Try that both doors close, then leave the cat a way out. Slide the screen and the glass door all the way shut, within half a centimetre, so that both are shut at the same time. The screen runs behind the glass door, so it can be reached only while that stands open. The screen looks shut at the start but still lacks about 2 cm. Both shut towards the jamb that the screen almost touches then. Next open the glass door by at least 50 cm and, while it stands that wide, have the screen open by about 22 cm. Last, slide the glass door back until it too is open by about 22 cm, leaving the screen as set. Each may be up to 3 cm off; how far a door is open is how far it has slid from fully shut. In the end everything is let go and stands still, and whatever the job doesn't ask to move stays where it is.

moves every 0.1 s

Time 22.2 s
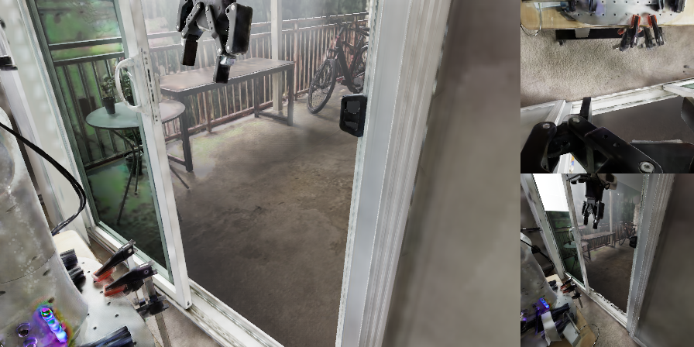C528 R480529383474597496436486576088e390461336

R508503506501499497492
R516506511502498493492
R531511522505497487478
R541515530507495482484
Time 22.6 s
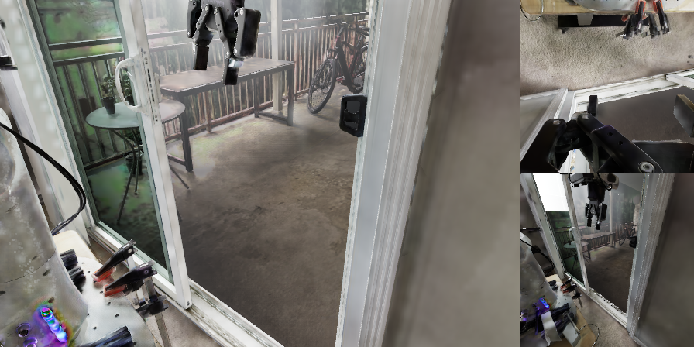C528 R486530387482598500435488575072e391461336

R552520538508494478466
R558522543508493475476
R562524545508492473460
R563524545508492473466
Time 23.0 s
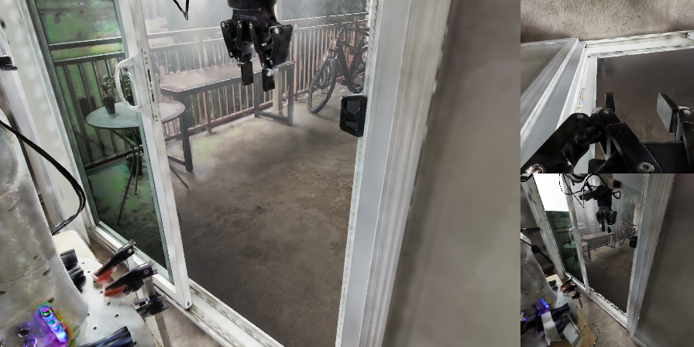C528 R504536400507599510429498571043e393460338

R563524545509492472460
R564524544509492472464
R564525543507492476472
R564526542506493479481
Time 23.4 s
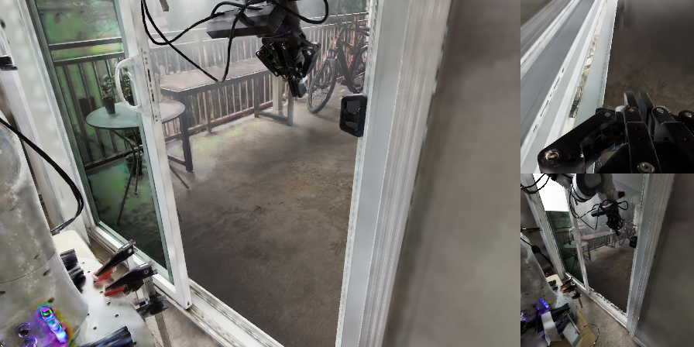C528 R520542413530593520426509567009e399459342

R561525538504494483491
R558523535504495486500
R548517529503496489500
R540510524503497492500
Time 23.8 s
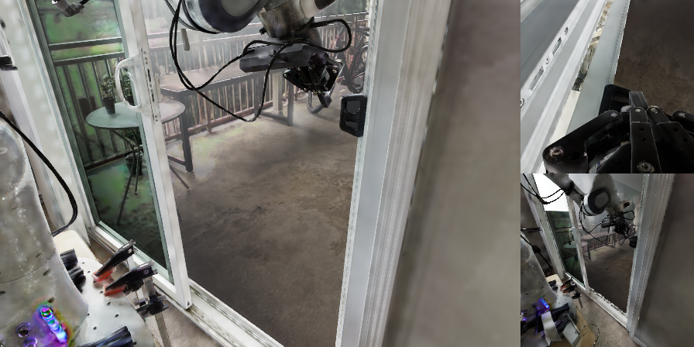C528 R536551423544586526425519564000e412458353

R528503517502498495500
R518498511501499497500
R512495507
R508493505
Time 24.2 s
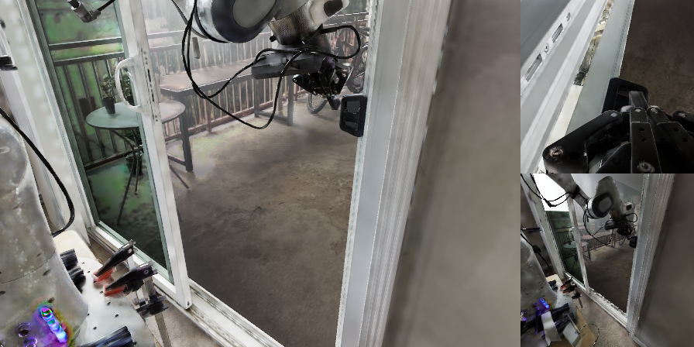C528 R541553426546585527426520564000e416458357

R506494504
R505495504
R505497504
R504498503
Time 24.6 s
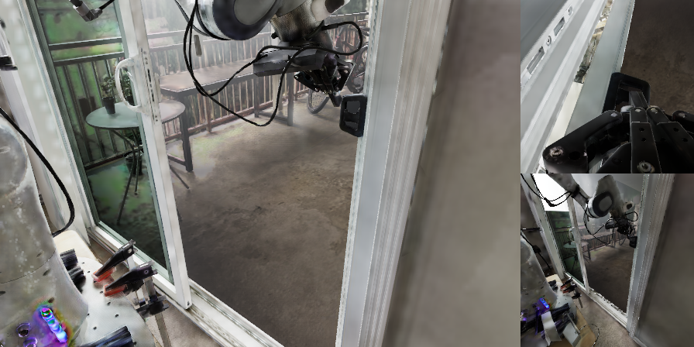C528 R542551426547584528426521563000e417458357

R503500502
hold
hold
hold
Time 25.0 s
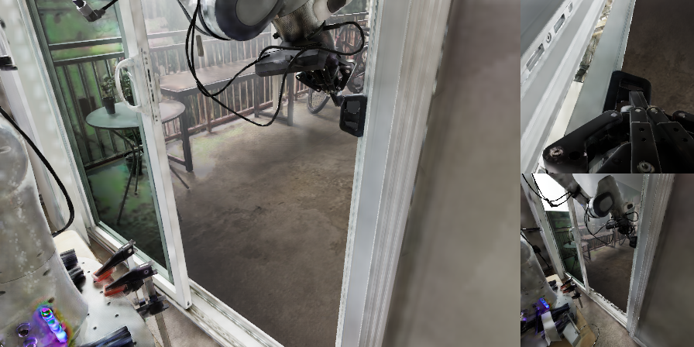C528 R542551427547584528425521563000e417458357

hold
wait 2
R504506503
R508513507
R514521512
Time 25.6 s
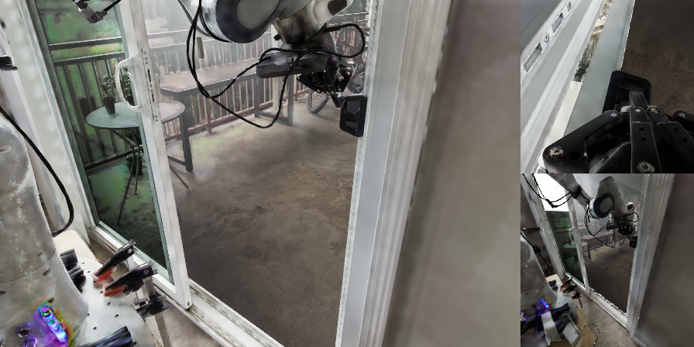C528 R543553428547584528425520563000e419458359

R519527515
R520528516
R521526516
R518520514
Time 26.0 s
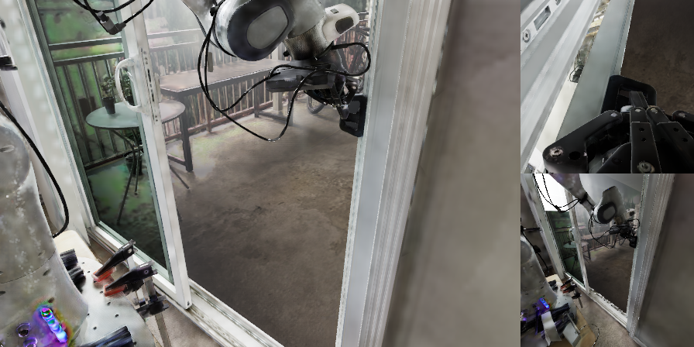C528 R548561432547584528425520563000e425460366

R516513512
R512507510
R509503509
R507501508
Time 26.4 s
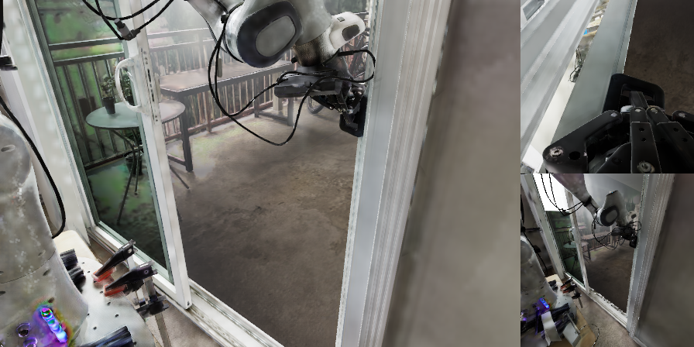C528 R551563435547584528425521563000e429462370

R506501508
R506501508
R507501510
R509501508
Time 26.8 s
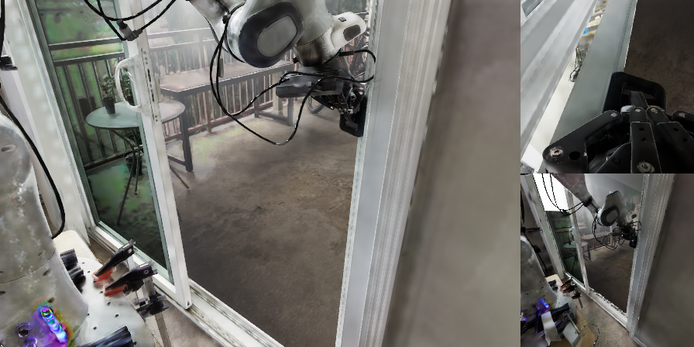C528 R552563435547584528425521563000e429462370

R511501506
R514500503
R517500501
R520500498
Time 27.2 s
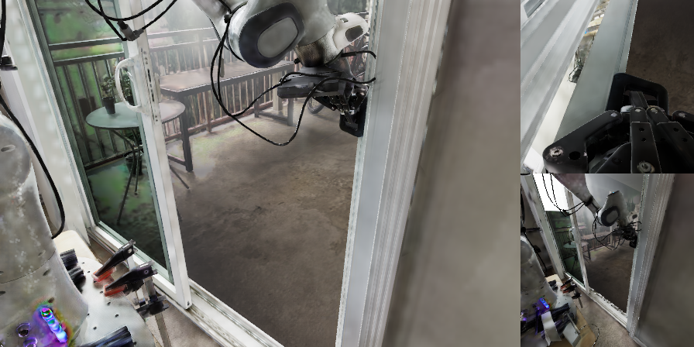C528 R552564434546584528425520563000e429462371

R523499496
R526499493
R531499488
R536499484
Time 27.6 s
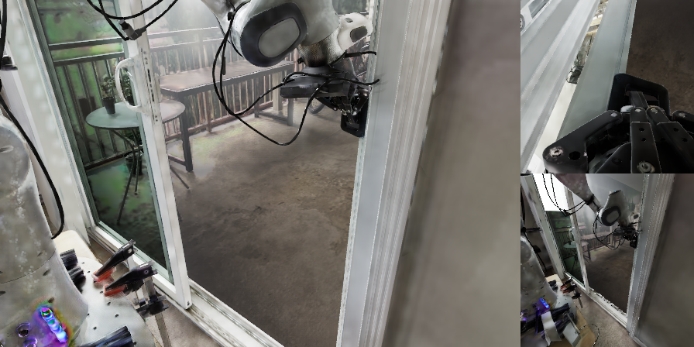C528 R553564434545585529424519562000e430463371

R539499482
R539499482
R537499483
R533499487499501497500
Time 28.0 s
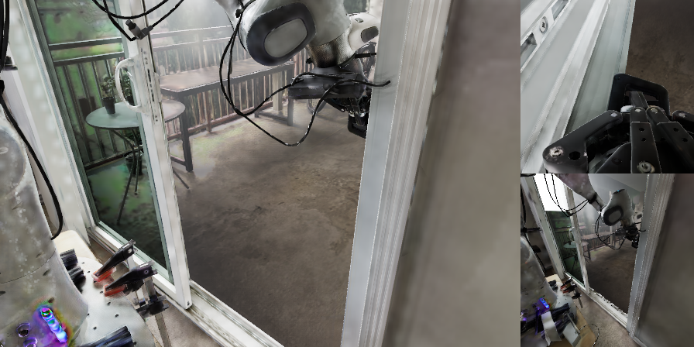C528 R556564431544585530423518562000e431463371

R533499487499502496500
R533499487499502496500
R533499487499503496500
R533499487499503496500
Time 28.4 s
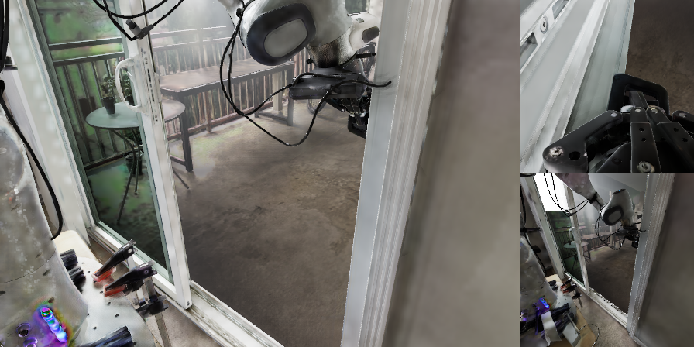C528 R556564431543585530423517561000e432463371

R533499487499503496500
R533499487499503496500
R533499487498503496500
R514498493498503496500
